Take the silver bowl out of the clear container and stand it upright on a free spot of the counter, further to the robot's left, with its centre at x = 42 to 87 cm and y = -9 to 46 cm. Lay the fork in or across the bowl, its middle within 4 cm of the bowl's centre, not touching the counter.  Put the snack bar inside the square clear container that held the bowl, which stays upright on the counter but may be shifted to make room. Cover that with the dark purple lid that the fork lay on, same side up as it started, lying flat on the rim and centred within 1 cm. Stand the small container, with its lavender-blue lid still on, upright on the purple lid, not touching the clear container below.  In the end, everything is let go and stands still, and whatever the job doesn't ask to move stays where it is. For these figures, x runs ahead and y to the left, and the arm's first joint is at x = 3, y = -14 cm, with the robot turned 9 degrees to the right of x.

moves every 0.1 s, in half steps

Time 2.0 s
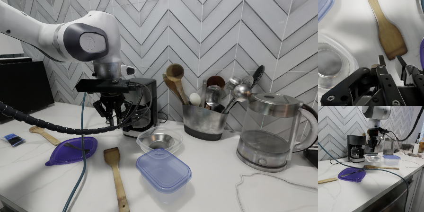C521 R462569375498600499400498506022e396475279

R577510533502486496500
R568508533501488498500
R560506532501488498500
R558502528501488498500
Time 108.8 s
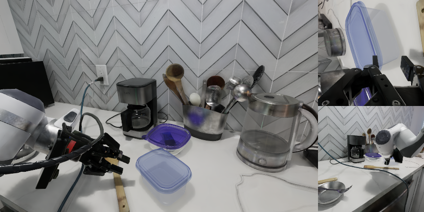C521 R475583341584553505447585495040e379470262

R548494530502498492500
R546492529504498493500
R542490527504500493500
R540490526504500493500
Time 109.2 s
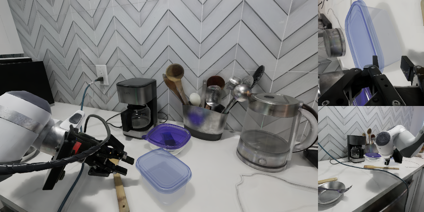C521 R478584342584553505447585495040e382470264

R540492526504498493500
R540490526504498493500
R537488525504498493500
R532486525504498493500
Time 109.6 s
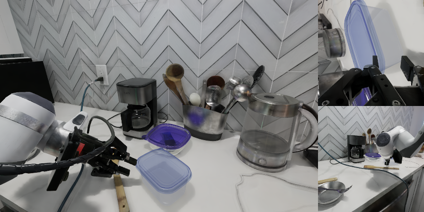C521 R480585342585553505447585495040e383470266

R530484526504498493500
R528484525504498493500
R526484524504498493500
R523486520501500494500
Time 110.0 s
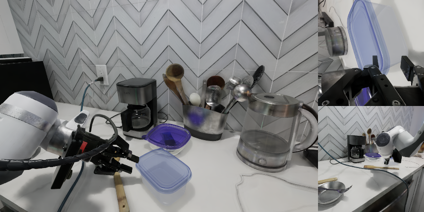C521 R482584344585552507449586496040e384471266

R516492512
R507496508
R501500503
hold
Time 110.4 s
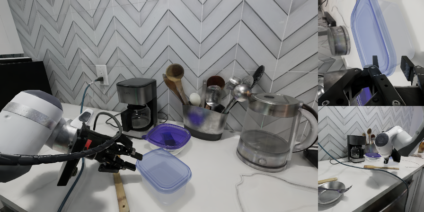C521 R484584345586551506450586496040e386471268

R496498498
R496498498
R496498498
R497498496
R497498496
R498498495
R498498495
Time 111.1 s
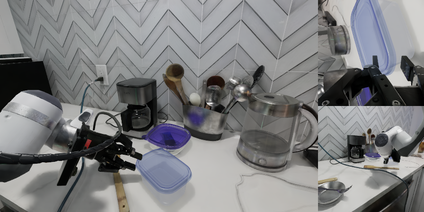C521 R484584345586550506450586496040e386471268

R497498496502500501460
R497498496502500501460
R497498496502500501463
R496498498500500500473
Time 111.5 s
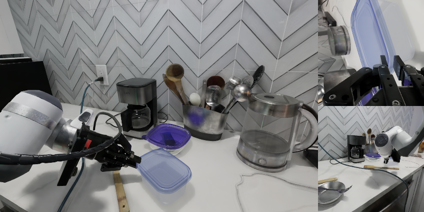C521 R484584345586550506450586496015e386471268

R496498498500500500483
R496500498500500500486
R496500498500500500486
R496502498500500500486
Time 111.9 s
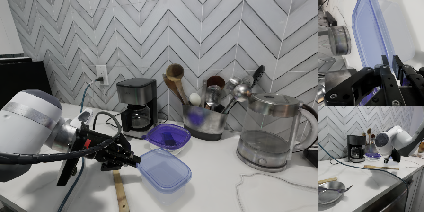C521 R484583345586550506450587496013e386471268

R496502498
hold
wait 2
R500478500502500492490
R500454500502500483490
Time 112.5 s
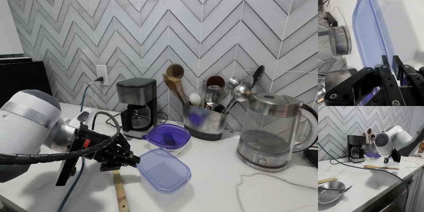C521 R483582345587549506451587496013e385471267

R503426499502500474490
R502404501502498468490
R501394507503498462490
R500388513502498459490
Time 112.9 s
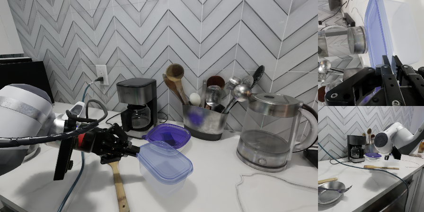C521 R484571345593536506464593497010e380470264

R501408538502492468490
R502430563502486477490
R508456584502484487490
R514472598502482492490
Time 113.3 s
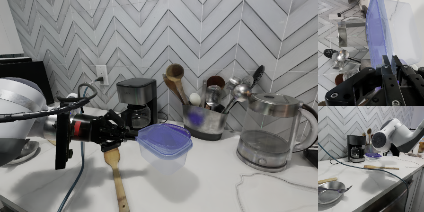C521 R484561351596526512474597497010e378470263

R517486611500482496490
R522500620501482498490
R522508624500482500490
R524510628499482502490
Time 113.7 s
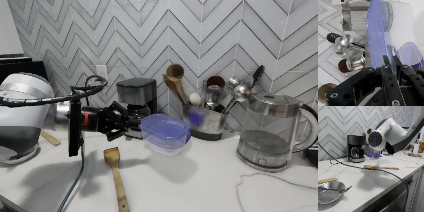C521 R484559363595523520477597495010e383471268

R524512628499480502490
R524512625499480502490
R521512599499484502490
R521512590498486504490
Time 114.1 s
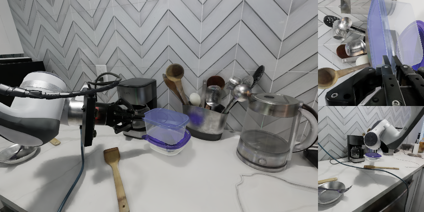C521 R486560376593523527478597494010e389472274

R517512584498488504490
R516510581499488502490
R514510571497488501490
R513518560497490501490
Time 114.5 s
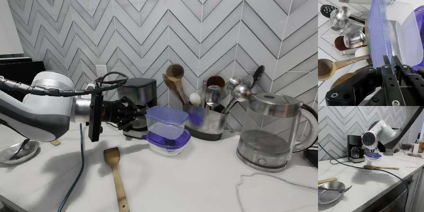C521 R487560384592524531477597494009e393474277

R514524549497492501490
R513526542497494501490
R510526538497494501490
R511524537
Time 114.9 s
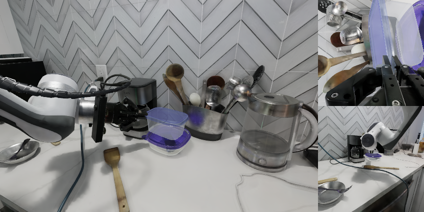C521 R487563386591524532477597492009e395475279

R509524536
R510522534
R509516531
R510510529
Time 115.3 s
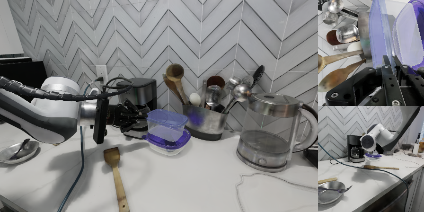C521 R487566388591525533476597491009e396475281

R510506525
R510504525
R509504522
R509504522
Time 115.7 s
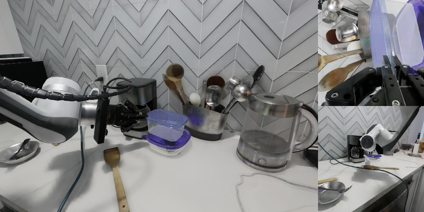C521 R487566389591525533476597491009e397476282

R511504519
R509504513
R508502506
R504500500
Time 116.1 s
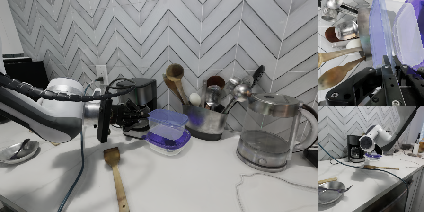C521 R489567391591525534477597491009e399477283

hold
R499496497
R497496496
R497496496
R497496496
R498496495
R498496495
R502502496503500495491
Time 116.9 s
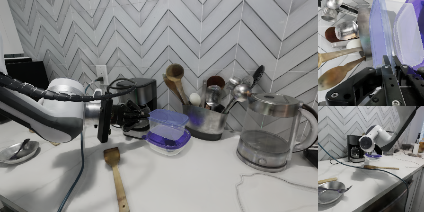C521 R489566391591524534477597492009e399477284

R504508495503500490491
R504516495502500492491
R502528496
R499530497
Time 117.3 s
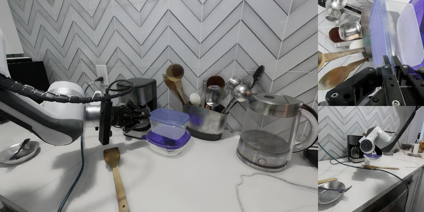C521 R490567391592520534481598493009e399478284

R498530499
R498526499
R499524497
R499524497
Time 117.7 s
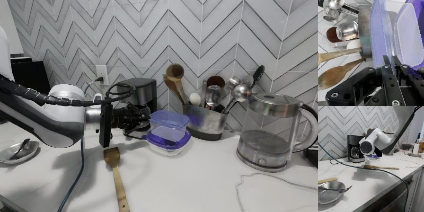C521 R490569391592520534481598493009e400478286

R501524498
R499520497
R499516497
R499514497
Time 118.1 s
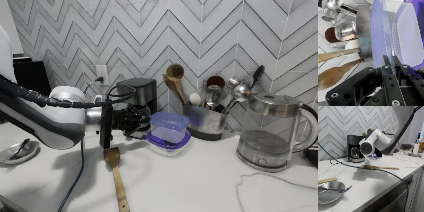C521 R490570391592520534481598493009e401479286

R499512497
R499512497
R499510497
R498508499
R498504499
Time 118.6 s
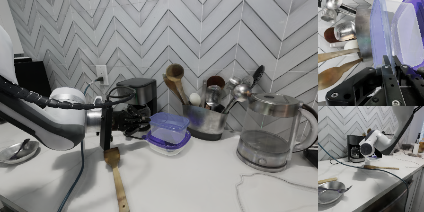C521 R490571391592520534481598493009e401479287

R498504499
R498504499
R498504499
R500504500500500500527
R500504500500500500527
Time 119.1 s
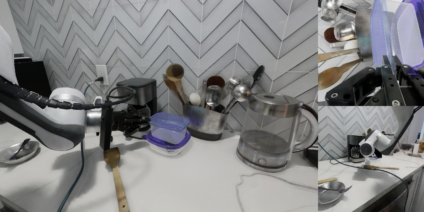C521 R490572391592520534481598492015e401479287

R500504500500500500526
R500498500500500500516
R502494501500500500507
R502492501
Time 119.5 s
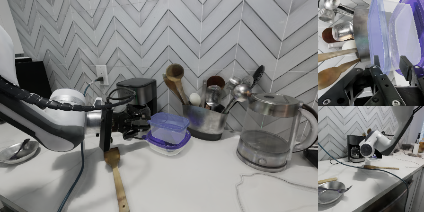C521 R489573391592521534481598492036e401479287

R502492501
R502492501
R502492501
R502492501
R502494501
R500496500
R481494493
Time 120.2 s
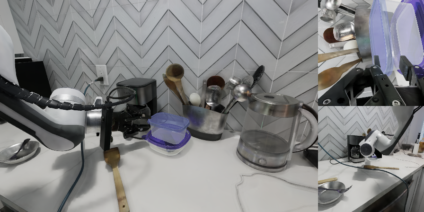C521 R490572391592520534481598493036e401479287

R462490486
R446482478497500505500
R434474470496500513500
R434466466490502526500
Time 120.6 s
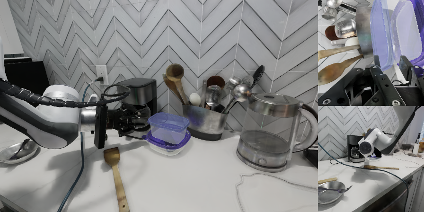C521 R484569391591523534478597493036e397477284

R440458464485500535500
R447452467482500540500
R454452466482500542500
R470470470485500531500
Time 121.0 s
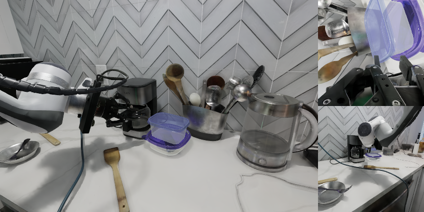C521 R477562388585541532461591487036e390473276

R482488478491498518500
R491506482493498510500
R494520484494500508500
R495520487495500506500
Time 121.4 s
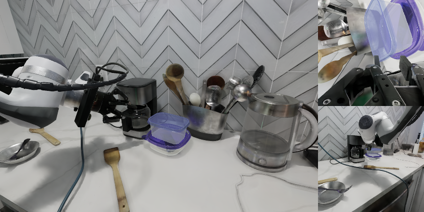C521 R476559387584545531458590485036e388472273

R496516489496500507500
R497512492497500505500
R498506495
hold
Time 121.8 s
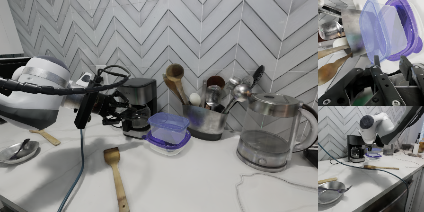C521 R476562386583547531456588484036e388472273

R496498500
R496496500
R498496499
hold
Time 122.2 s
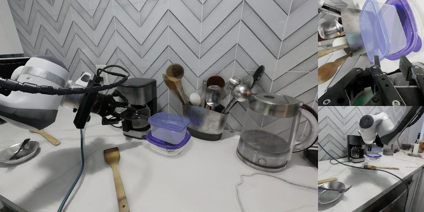C521 R475561386582547531456588483036e388472272

hold
hold
hold
hold
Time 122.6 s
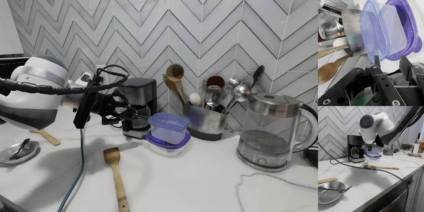C521 R475561386583547531456588483036e387472272

hold
hold
hold
hold
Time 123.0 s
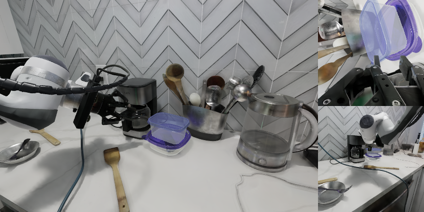C521 R475561386583547531456588483036e387472272

hold
hold
hold
hold
